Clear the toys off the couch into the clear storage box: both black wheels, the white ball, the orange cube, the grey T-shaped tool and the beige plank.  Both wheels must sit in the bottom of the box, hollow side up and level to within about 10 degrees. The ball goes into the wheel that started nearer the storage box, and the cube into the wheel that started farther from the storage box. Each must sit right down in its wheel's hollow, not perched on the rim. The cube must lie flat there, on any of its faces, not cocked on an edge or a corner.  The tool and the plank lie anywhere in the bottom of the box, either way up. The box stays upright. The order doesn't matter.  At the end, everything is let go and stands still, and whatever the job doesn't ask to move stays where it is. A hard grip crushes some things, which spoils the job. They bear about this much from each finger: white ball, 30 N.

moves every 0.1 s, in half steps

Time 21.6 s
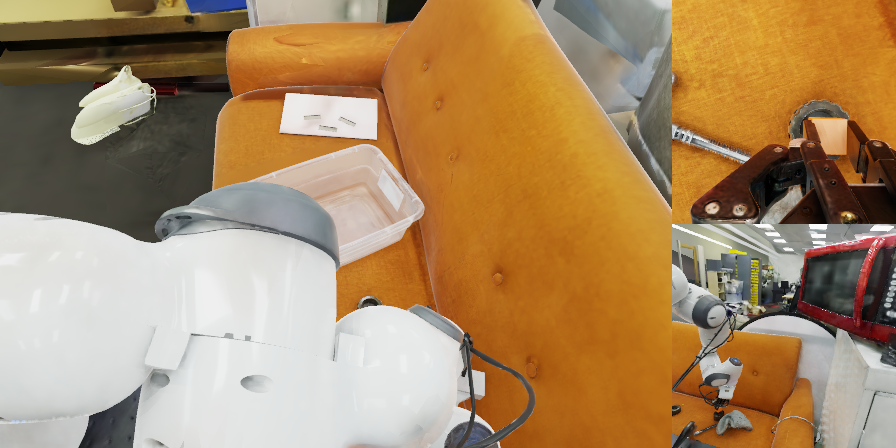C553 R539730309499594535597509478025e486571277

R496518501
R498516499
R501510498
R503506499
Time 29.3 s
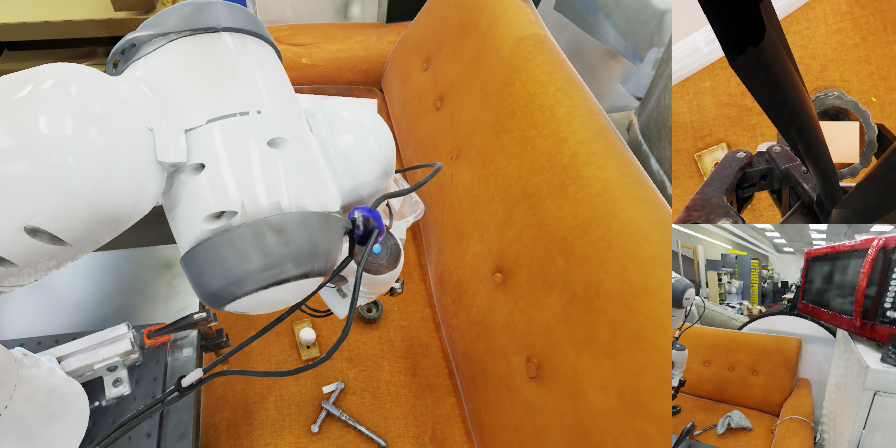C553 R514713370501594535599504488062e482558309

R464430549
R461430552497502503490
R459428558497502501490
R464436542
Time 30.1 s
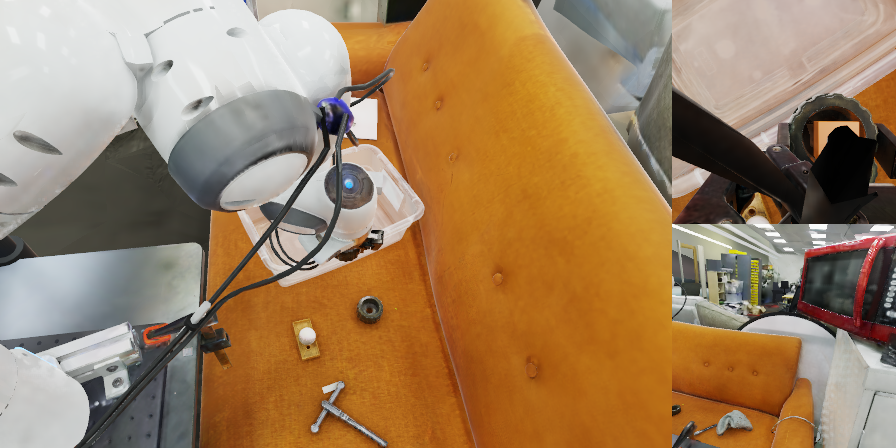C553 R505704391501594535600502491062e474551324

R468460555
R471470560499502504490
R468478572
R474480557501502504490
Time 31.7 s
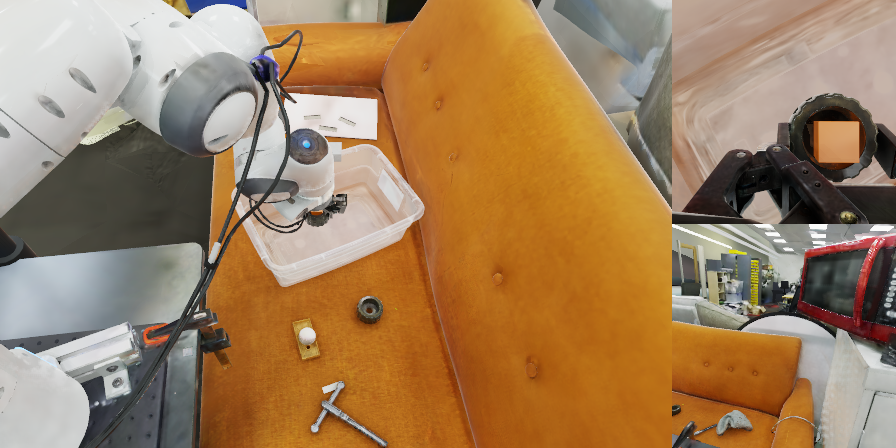C553 R489720424501594533600499498062e455570351

R490552552
R492554552
R492552552502504505490
R495550549502504505490
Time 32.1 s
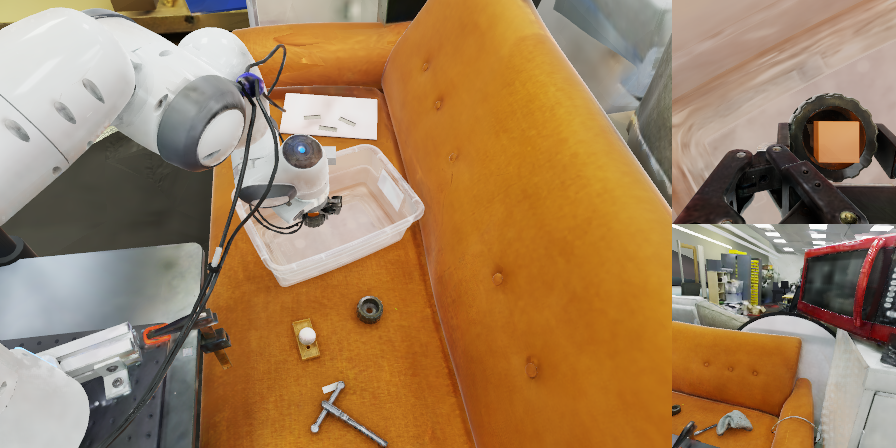C553 R487729430501594533600499498062e450580355

R496546543
R500538536
R502528530
R504514525
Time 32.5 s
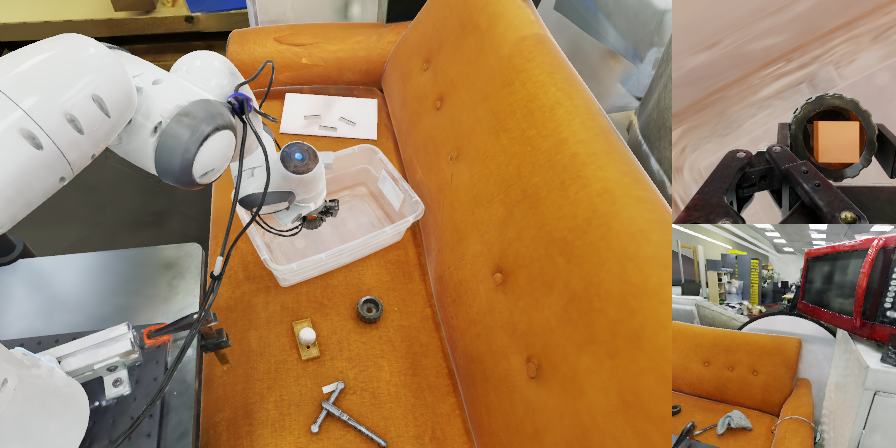C553 R485735433502594534600499498062e446588356

R505508521501504504490
R504506518
R503508516
R499510515501504504490
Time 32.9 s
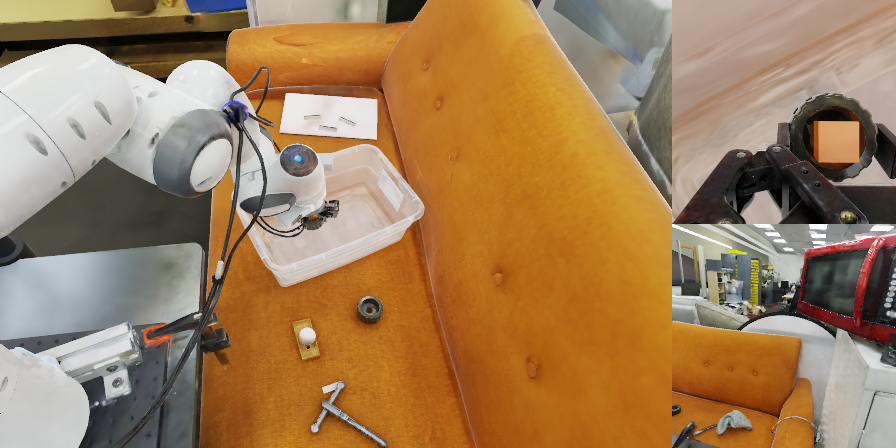C553 R486738435503594534600498498062e444593356

R500510513501504504490
R500508511500504506490
R502502511500504506490
R503500510500504506490
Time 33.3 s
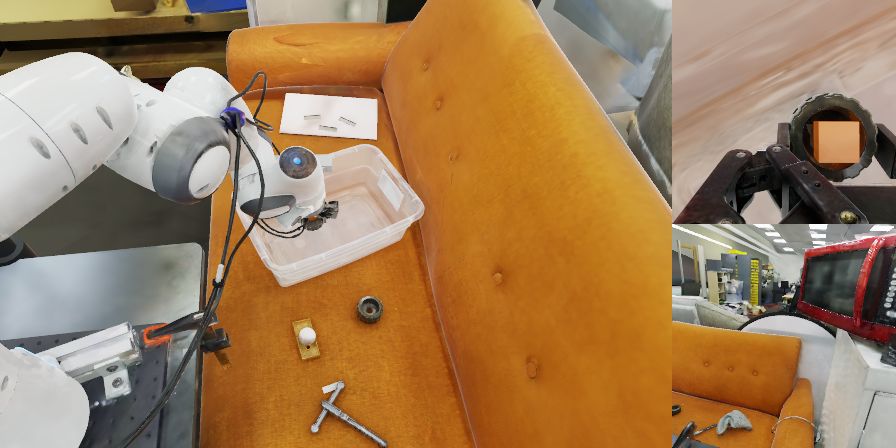C553 R486740436503594534600497498062e443595356

R500498506500504506490
R499498504498502506490
R499498502498502506490
R499498502498502506490
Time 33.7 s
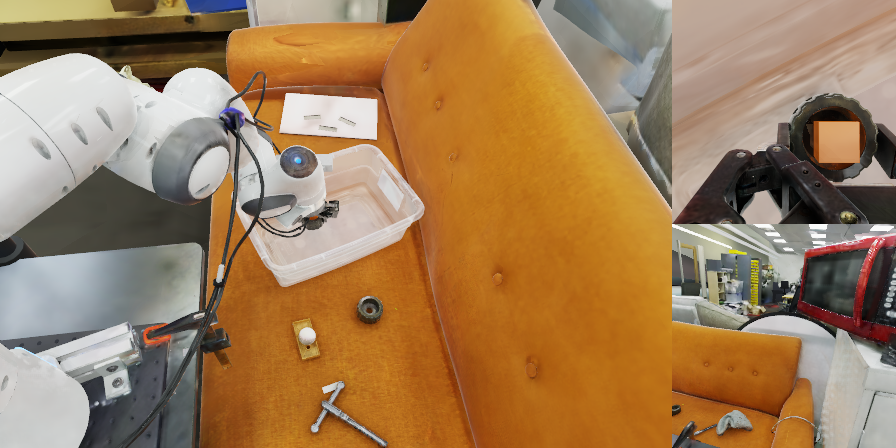C553 R486740437503594534600498498062e443596356

R497498501500504506490
hold
hold
hold
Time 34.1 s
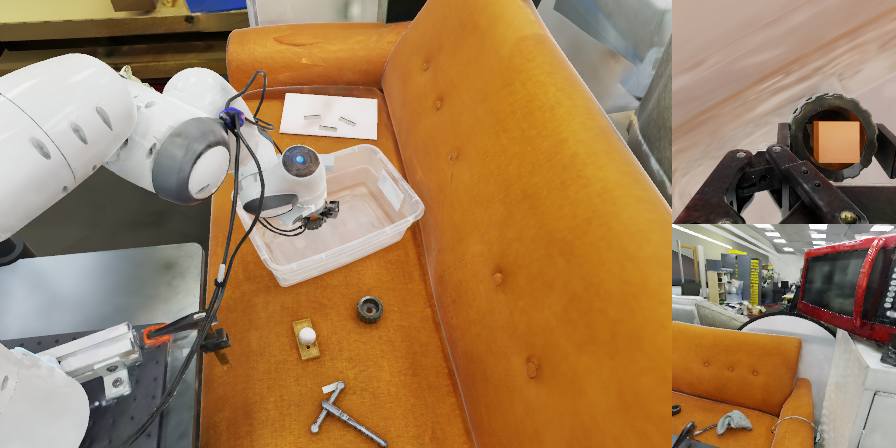C553 R486740437502594534600500496062e443596356

hold
hold
R500498500500500500514
R500498500500500500514
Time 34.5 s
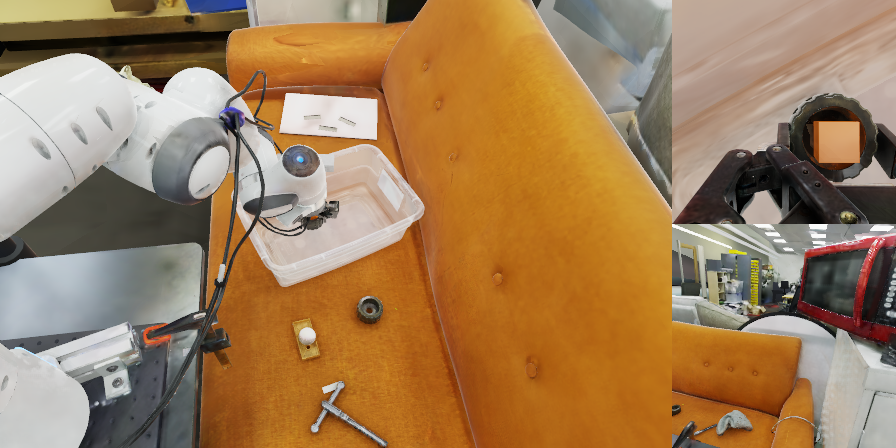C553 R485740437501594534600500496065e443596355

R500498500500500500514
R502498501500500500507
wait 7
R501472498
R501448498
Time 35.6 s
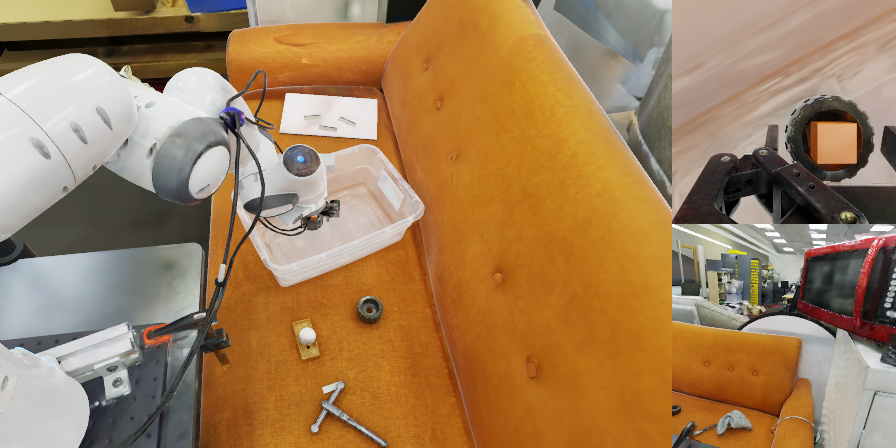C553 R486739437502594534600500496075e443594356

R504404489499492502500
R505368474497486501500
R512348447496474501500
R520338420494464500500
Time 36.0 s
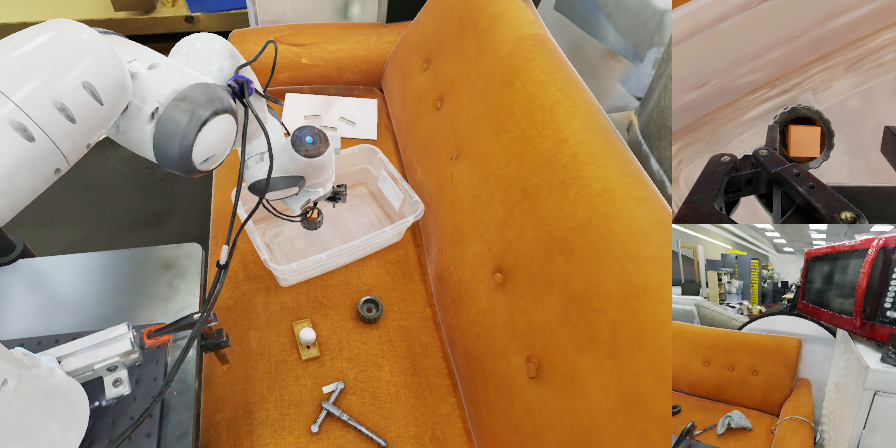C553 R491725437500594535600499502075e448581356

R506380422493470502500
R509398397490466503500
R513410379490460503500
R517428374491460501506
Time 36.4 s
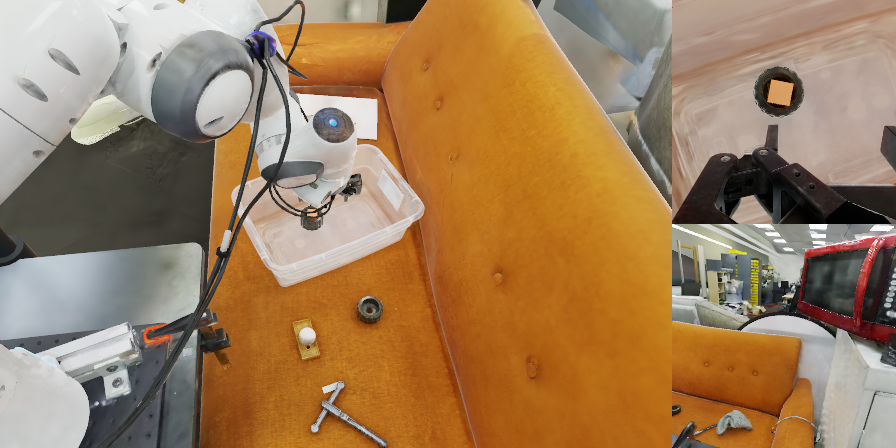C553 R497711426495595532599499517076e456564350

R522436378493462502506
R520444388495466502500
R508456418497472503500
R506466422497474501500
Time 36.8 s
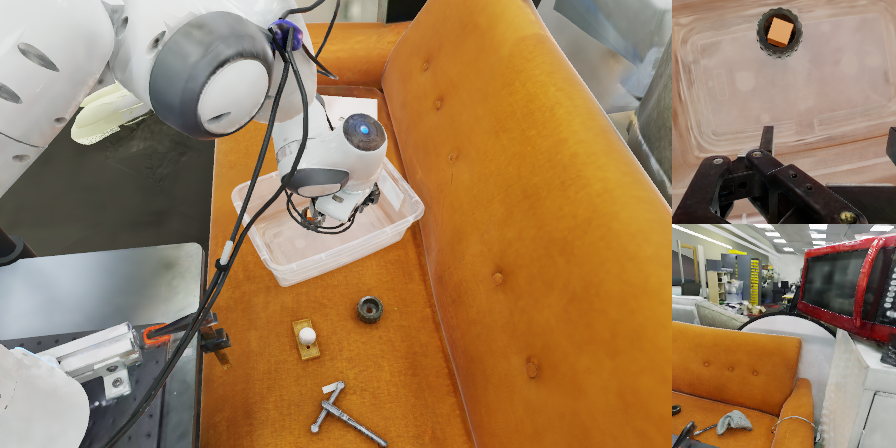C553 R504705411490595529595501530081e463555342

R510472423497472501500
R517476415498470499500
R514478429498474499500
R520486424498474499500
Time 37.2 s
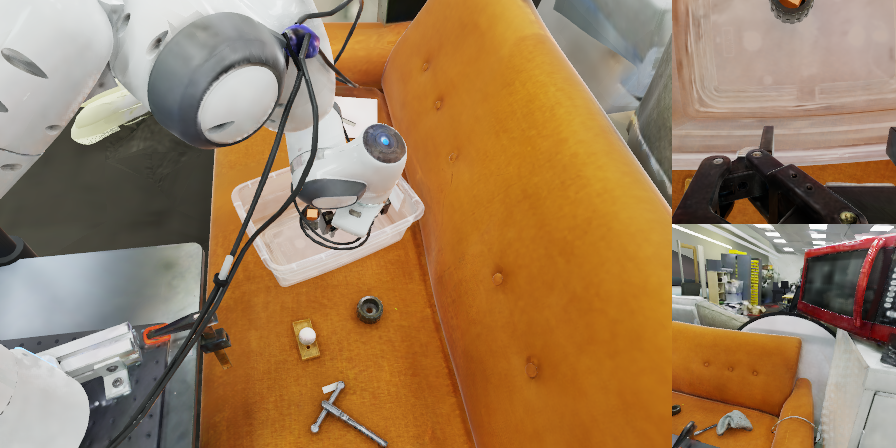C553 R508704401487596526591501541081e467551336

R523494423497474501500
R527500416497470501500
R523500430498476499500
R526514433498476499500
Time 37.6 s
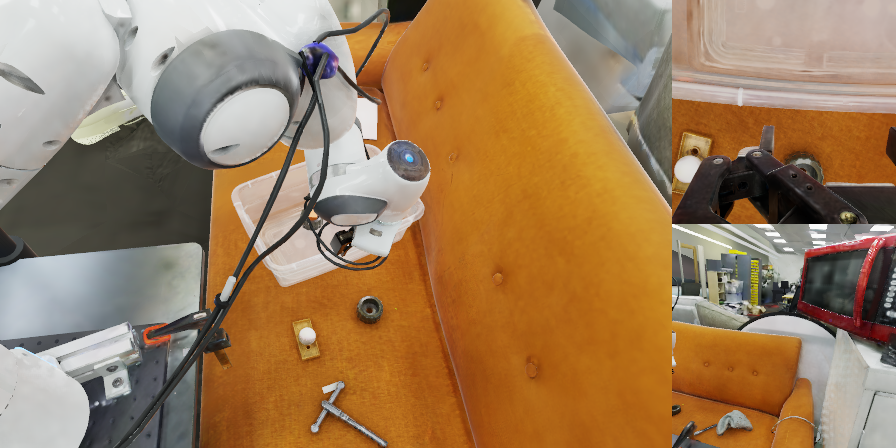C553 R513705390483596524586503550081e471551331

R525528435497474497500
R526544431497470497500
R522544448499474497500
R527556454498474499500
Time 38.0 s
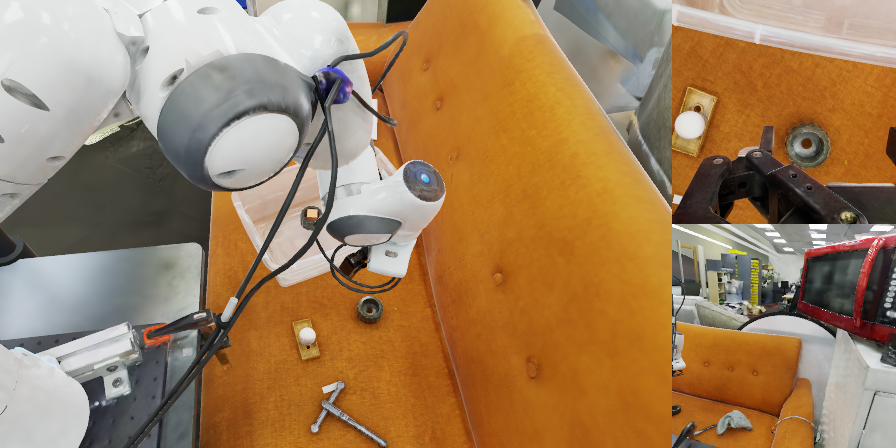C553 R516709380481596520580503560081e474554327

R530566457499474497500
R533570461499474497500
R531570466501476498500
R526564473501480498500
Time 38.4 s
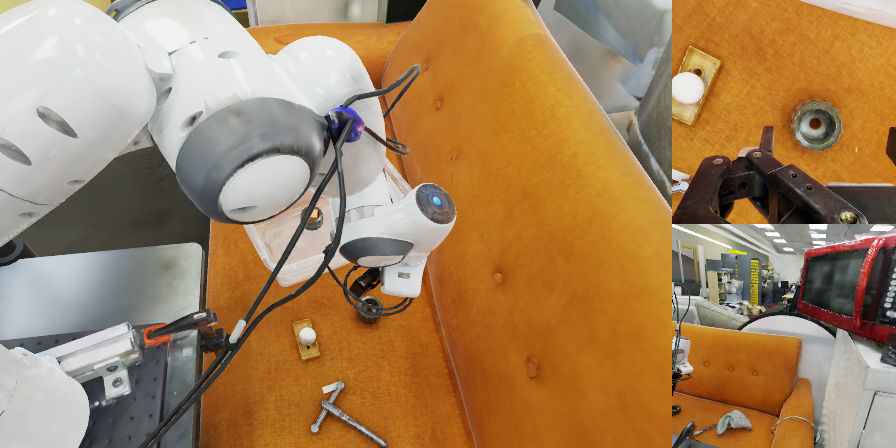C553 R519717373479596516574505568081e476560326

R523556483501482498500
R521546488501484498500
R517532495501488498500
R513528500501490498500
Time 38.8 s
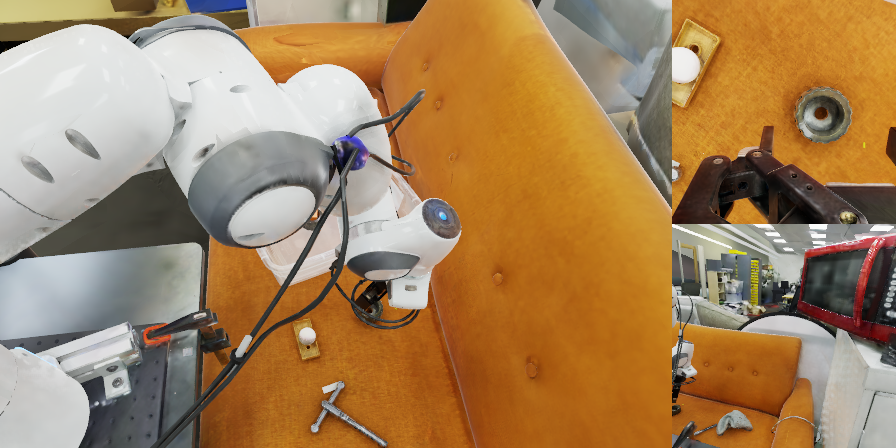C553 R521723370478596515570505571081e477566325

R510526501501492498500
R508526501501494498500
R509528499501494498500
R507528498501494498500
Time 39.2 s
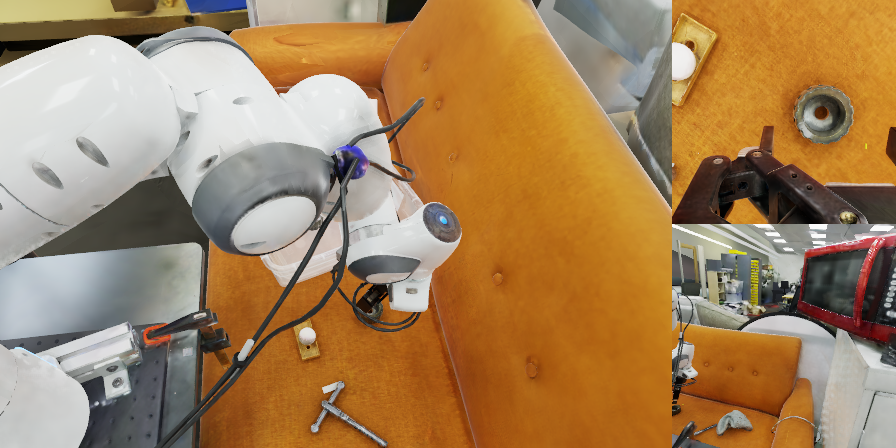C553 R521726370478596515570505571081e477569325

R507528498501494498500
R507522498501494498500
R508516501501494498500
R508510501501494498500
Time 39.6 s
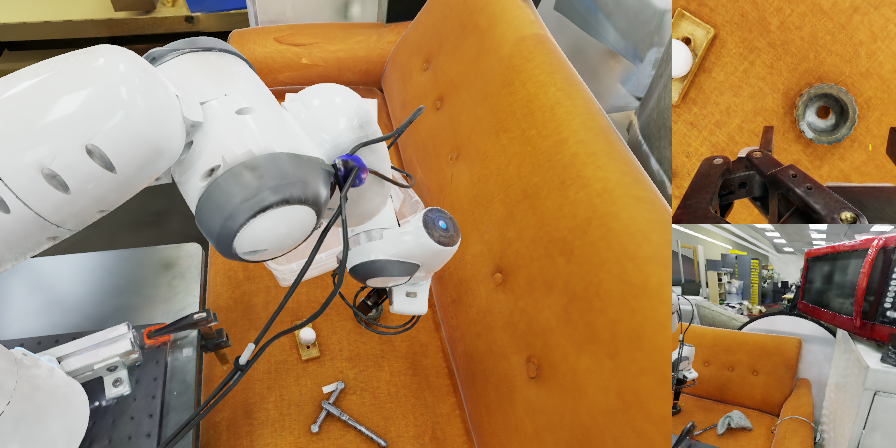C553 R521728370478596515570505572081e477571325

R508508501501494498500
R506506500501494498500
R504508499501494498500
R503508499
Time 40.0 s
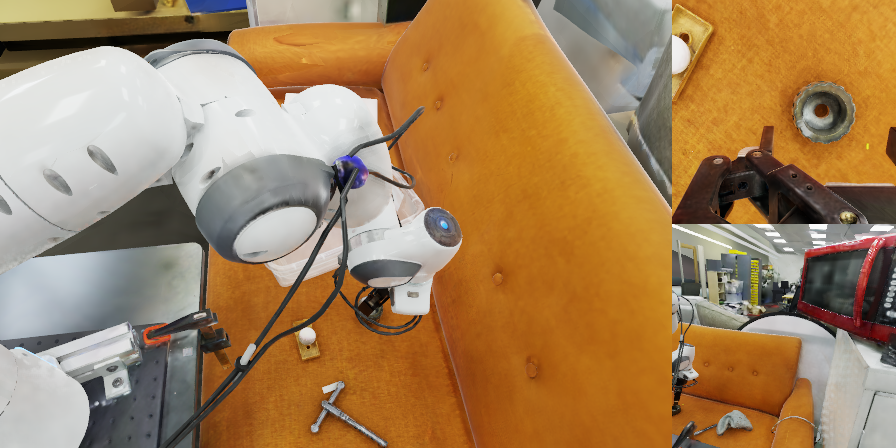C553 R522728370478596515569505573081e477572325

R502506501
hold
hold
hold
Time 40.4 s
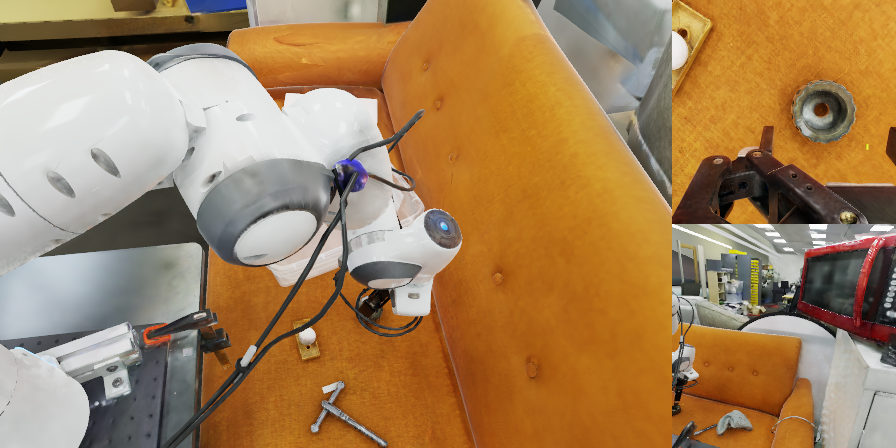C553 R522729370478596515568504573081e477573325

hold
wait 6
R497522503
R493546508
R492564512
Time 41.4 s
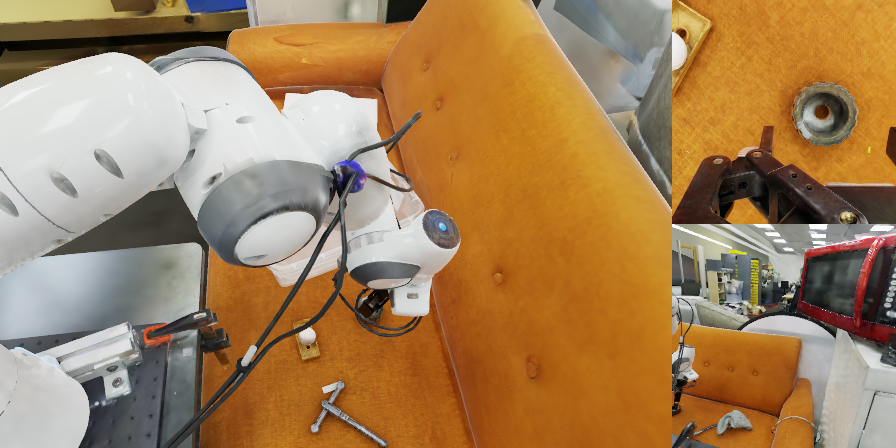C553 R521731370478596514567505574081e477575325

R491574514
R493572514
R497564514
R502554513
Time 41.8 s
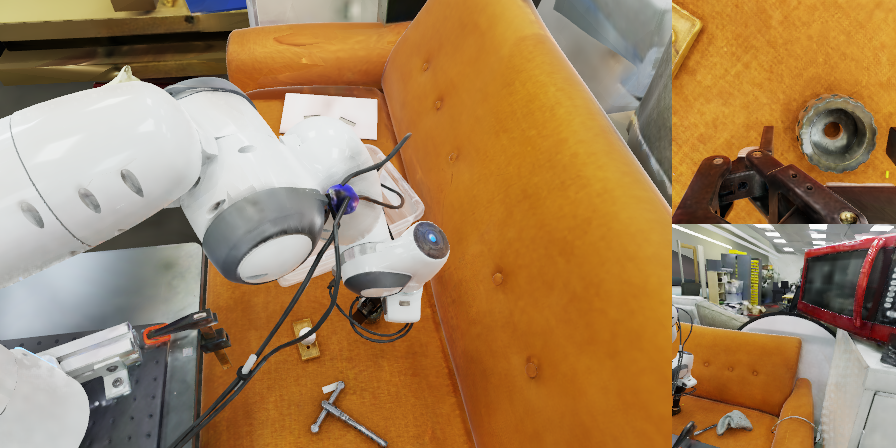C553 R519740372477596514567505574081e476583326

R506546513
R507532509
R508520507
R507510505500504500460
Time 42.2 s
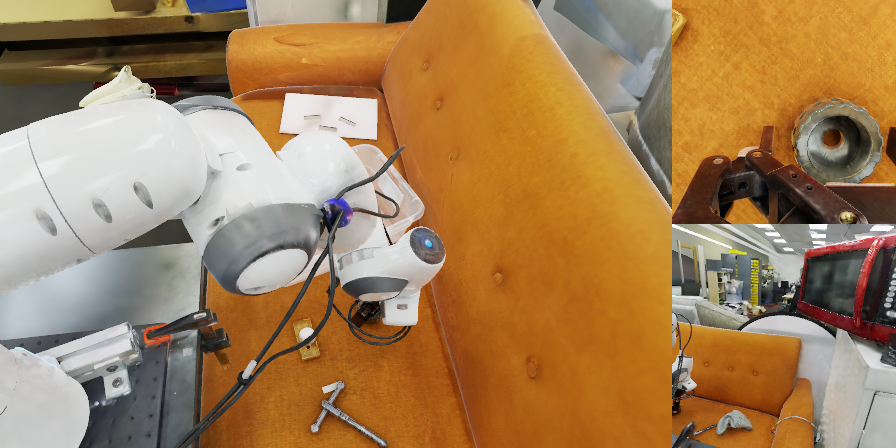C553 R519744373478596515567504574079e475588327

R506506502500504500460
R504504501498504499460
R502504501498504499460
R500504500498504499460
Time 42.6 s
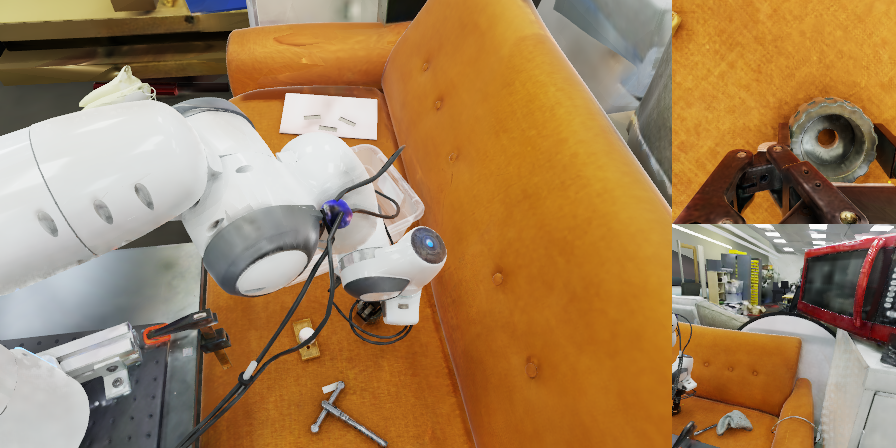C553 R519744373478596515567504574061e474589327

R500504500500502500460
R500504500500502500460
R500504500
R500504500
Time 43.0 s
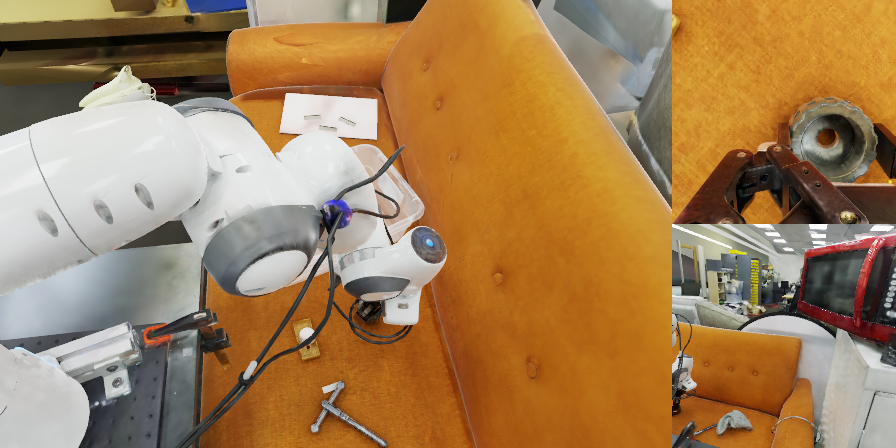C553 R519744373478596514568505573061e474589327

R500504500
R500504500
R506468494
R514430486
R517386483
R516344480
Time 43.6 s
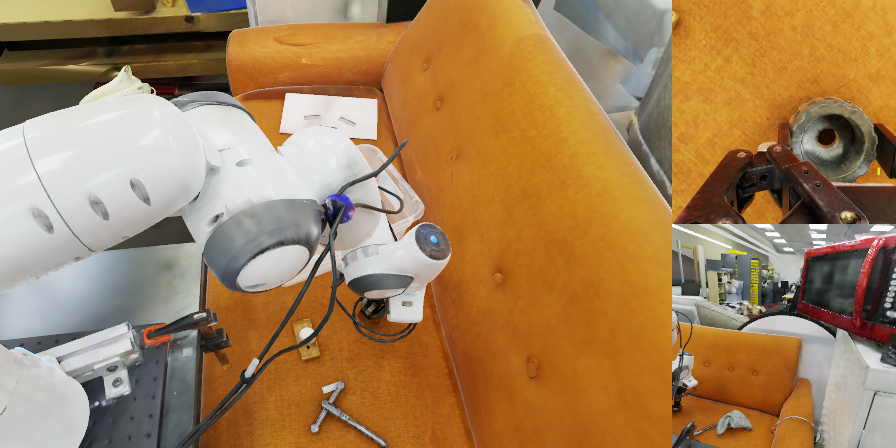C553 R522740373479597515568504573061e475585326

R503360480
R479350486501498503490
R456344493
R425344514
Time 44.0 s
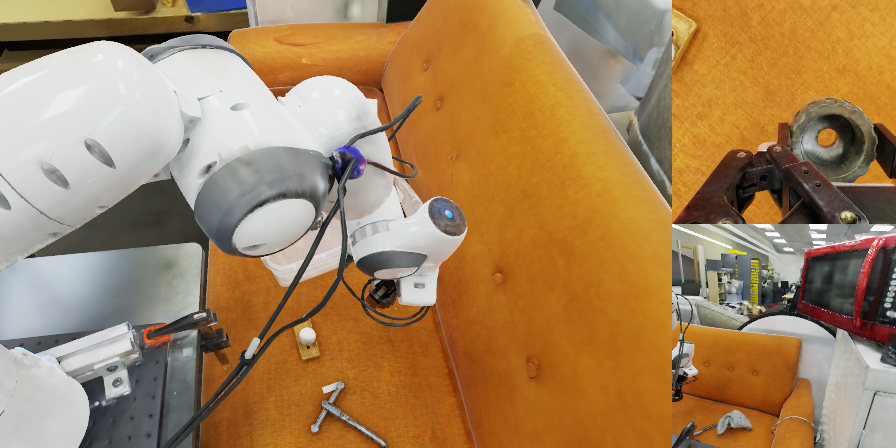C553 R525723373480597515568503573061e477569326

R430374513
R417376526502498501490
R411396530500492500490
R406408537501486498490
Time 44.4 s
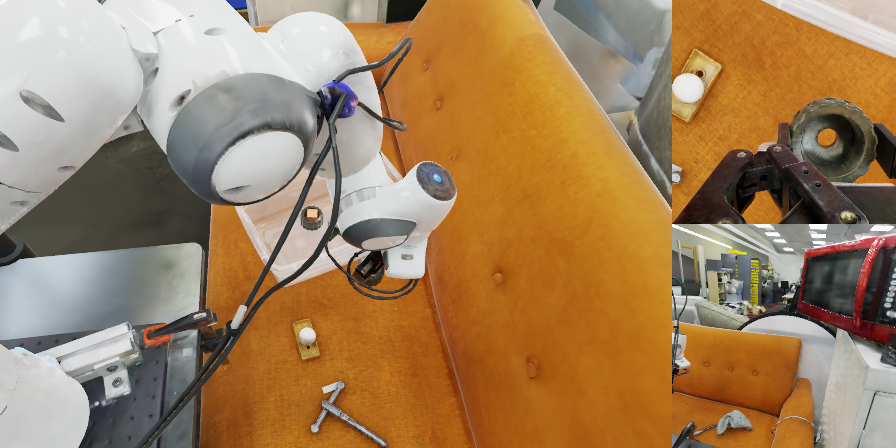C553 R516710379478596515566504575061e474555328

R405416541501482498490
R429434526501488496490
R431444527501486496490
R430450531501486496490
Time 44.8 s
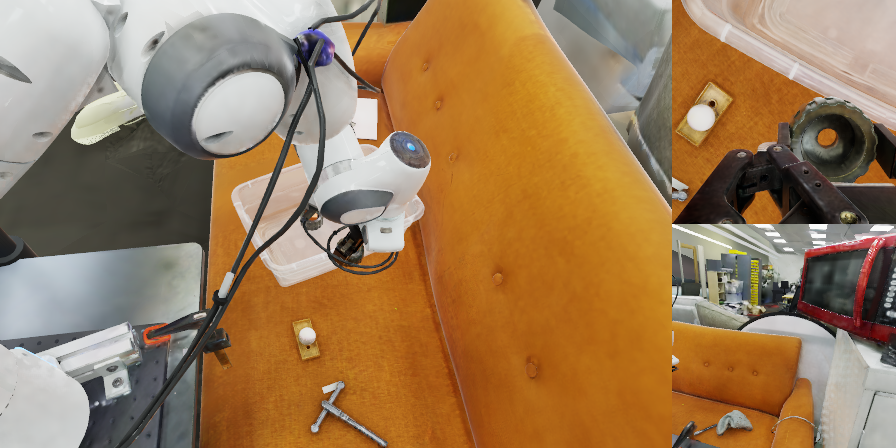C553 R506704387477596513560504580061e469549332

R421452538503482497490
R437456529503486497490
R436462532501484496490
R434470536501482496490
